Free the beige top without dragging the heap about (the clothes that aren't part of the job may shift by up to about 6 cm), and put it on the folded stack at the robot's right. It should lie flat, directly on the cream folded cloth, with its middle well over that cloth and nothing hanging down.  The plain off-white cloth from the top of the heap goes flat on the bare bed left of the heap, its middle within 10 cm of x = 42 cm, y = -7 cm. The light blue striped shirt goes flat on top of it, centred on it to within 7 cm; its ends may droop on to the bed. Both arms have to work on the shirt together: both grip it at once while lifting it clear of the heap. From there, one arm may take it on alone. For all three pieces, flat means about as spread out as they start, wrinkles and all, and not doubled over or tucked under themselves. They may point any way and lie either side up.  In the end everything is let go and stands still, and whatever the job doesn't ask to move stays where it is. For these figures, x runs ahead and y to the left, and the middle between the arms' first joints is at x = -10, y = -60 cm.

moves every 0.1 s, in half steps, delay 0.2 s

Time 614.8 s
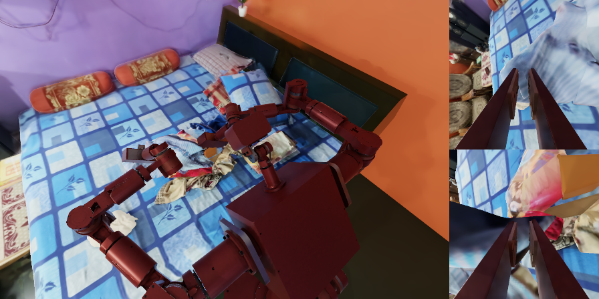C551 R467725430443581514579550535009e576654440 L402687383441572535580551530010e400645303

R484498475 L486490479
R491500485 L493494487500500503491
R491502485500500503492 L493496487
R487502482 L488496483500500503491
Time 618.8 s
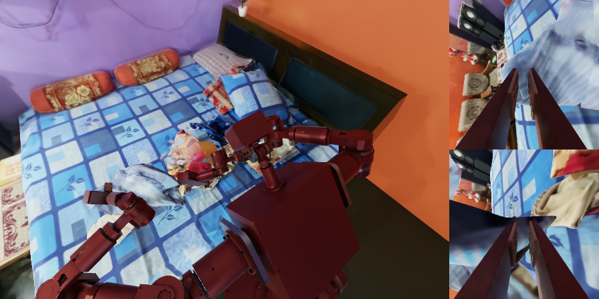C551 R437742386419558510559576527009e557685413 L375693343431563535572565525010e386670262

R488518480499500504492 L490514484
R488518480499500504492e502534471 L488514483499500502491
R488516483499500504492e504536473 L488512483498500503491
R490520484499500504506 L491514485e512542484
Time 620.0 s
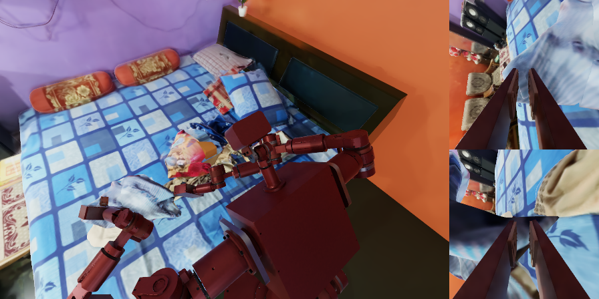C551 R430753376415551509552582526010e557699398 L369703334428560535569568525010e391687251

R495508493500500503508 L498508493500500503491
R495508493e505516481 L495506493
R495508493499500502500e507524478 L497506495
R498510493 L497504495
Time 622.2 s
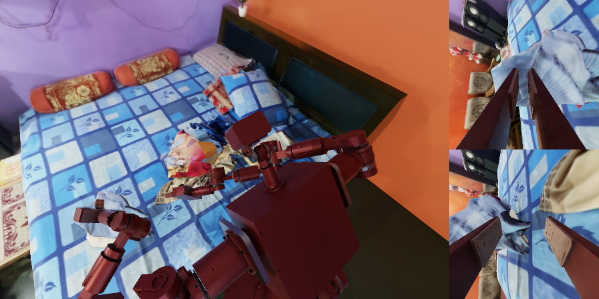C551 R428752373413549508549583525048e558704392 L365703331428561533569569523010e395695250

L435564492489500476492e504508488
L430572485491500473492e506510487
L426578477497500469492e506510487
L427582473501498467492e507510485
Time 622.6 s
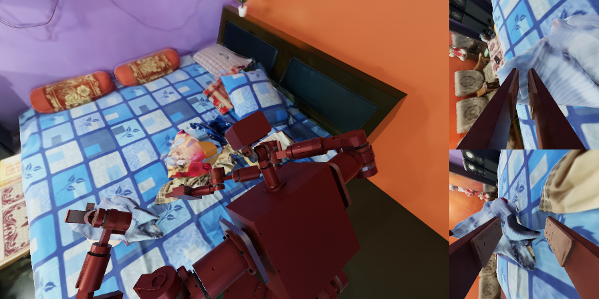C551 R428752373413549508549583525048e558704392 L352715330438574527578560516010e396697248

L431584468506498467492e507510488
L435584463511496468492e508512486
L440582460514494470492e506510487
L446576459518494474492e507510485
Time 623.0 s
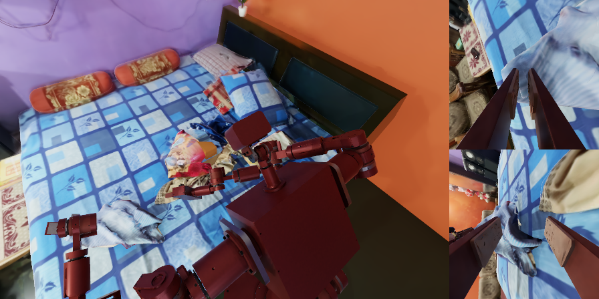C551 R428752373413549508549583525048e558704392 L337733324457586528590539518010e397699245

L450570457522492476492e508510486
L458562459521490481492e507510488
L466554463518488487492e506508489
L475544467516490490492e506508489
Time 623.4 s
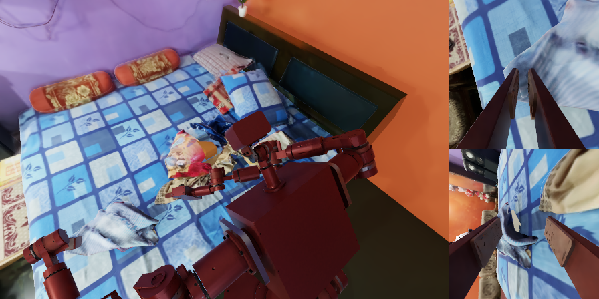C551 R428752373413549508549583525048e558704392 L325749315472588538595519525010e399701243

L480534474512492492492e504504495
L488518486507494495492e501502498
L497506495e501502498
hold
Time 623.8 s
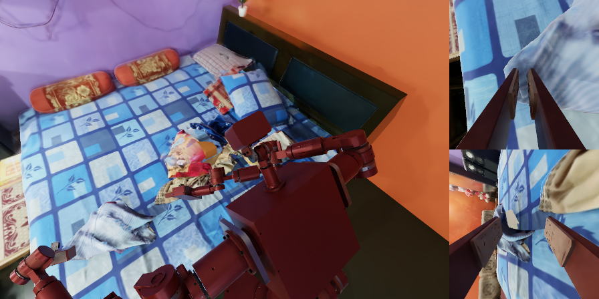C551 R428752373413549508549583525048e558704392 L320757309476586545594509533010e400702241

hold
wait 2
L500500500500500500506
R500500500
R500498500 L500498500500502500514
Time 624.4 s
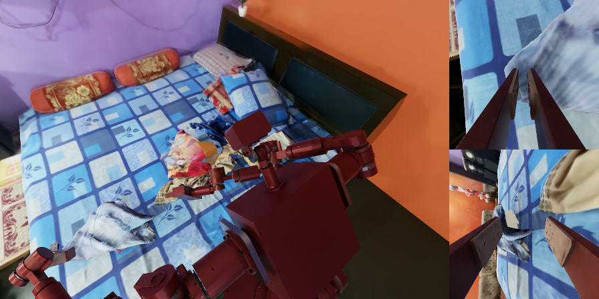C551 R428752373413549508549583525048e558704392 L320758308476586546594508534010e400702241

R500496500 L500498500500502500507
R503488500 L500490500500500500510
R507482498 L500480500500500500510
R514464498 L502458497500500500509
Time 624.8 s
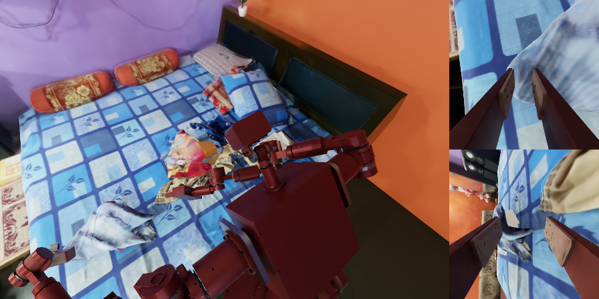C551 R428751373413549508549583525048e558704393 L320758308476586546594508534022e400702241

R518446499 L502442494500500500506
R526430500 L506424487
R530418498e512498530 L509410479
R527424498e507494523 L510414475
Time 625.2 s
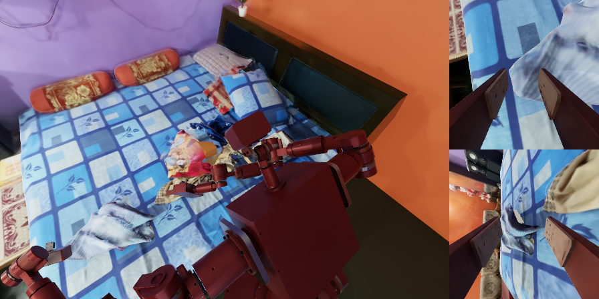C551 R431741373413549508549583525048e560704397 L321748307476586546594508534034e398699239

R523432500 L510422475
R517452501 L507446482
R510470500 L504466488
R504486501 L502482494
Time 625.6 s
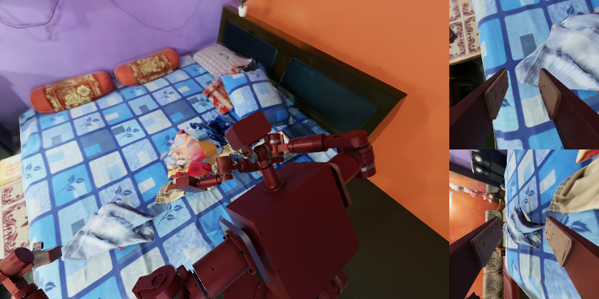C551 R437726372413549508549583526048e561702402 L323731302476586546594508534034e397694234

R501496498 L501494498
R501500498
hold
hold
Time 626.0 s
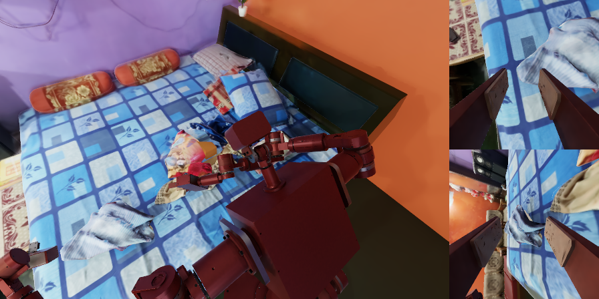C551 R438724372413549508549583526048e561701404 L323728301476586546594508534034e396693233

hold
R502508507502500497500e500498503
R510530526507500488500e500490513
R524556550513498474500e500480526
R540576575520496462500e500472536
R555584598522496453500e502464542
R571582610520494449500e503456548
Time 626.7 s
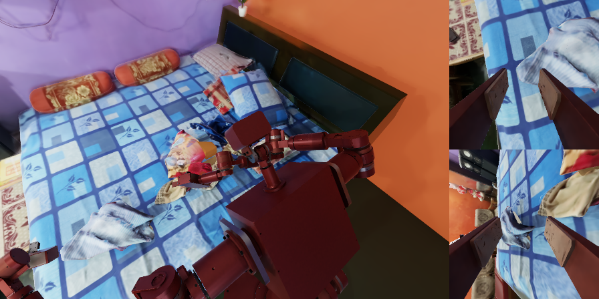C551 R441732380420560511560574532048e561698407 L323728301476586546594508534034e396693233

R588572621518494445500e504448552
R601554624512494443500e506442551
R608534622507492444500e508438550
R608510612501490447500e511436547
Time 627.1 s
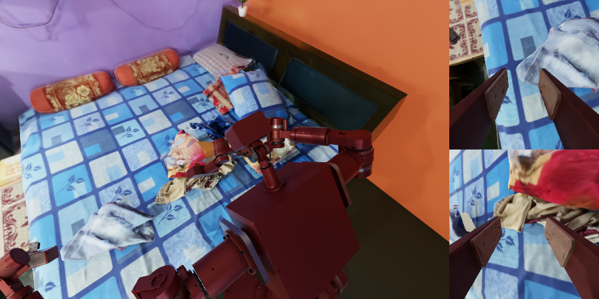C551 R458749404449584518581539544048e562688417 L323728301476586546594508534034e396693233

R603490598493492454500e512438543
R593474579489492463500e516440538
R576466558487492472500e513446531
R561462546486494479500e511454524
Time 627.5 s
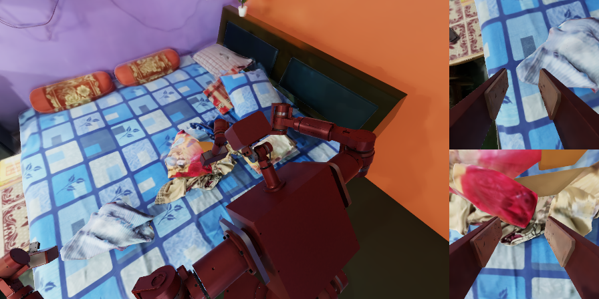C551 R481751426482597515586508551048e564676427 L323728301476586546594508534034e396693233

R542468531488496486500e509468515
R525480517493498492500e504480508
R509492505e502492504
hold
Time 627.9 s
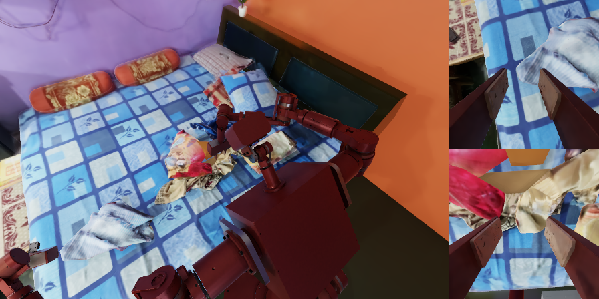C551 R492745435496600506584500554048e567667432 L323728301476586546594508534034e396693233

hold
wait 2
R498546509e495522491
R501634524e492566475
R510652523e492574471
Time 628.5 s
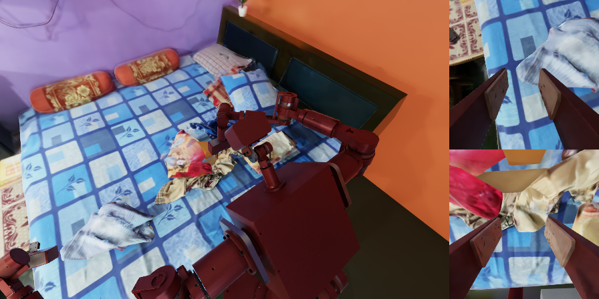C551 R493746436496600505584500554048e567668432 L323728301476586546594508534034e396693233

R511578506e497538482
R501516498
hold
hold
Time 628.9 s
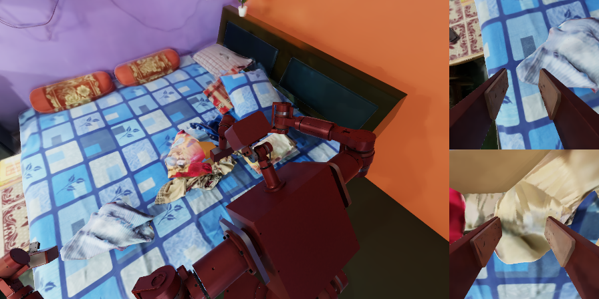C551 R495767439497600505584500554048e566677428 L323728301476586546594508534034e396693233

hold
R500502500
R500504500
R500504500
hold
R500504500
R500506500
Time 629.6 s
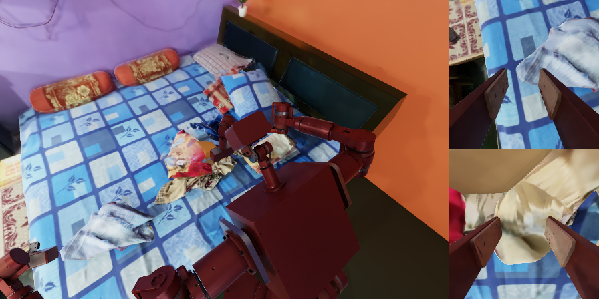C551 R495767439497600505584500554048e566678428 L323728301476586546594508534034e396693233

R500506500
R500504500
R500504500
R500500500
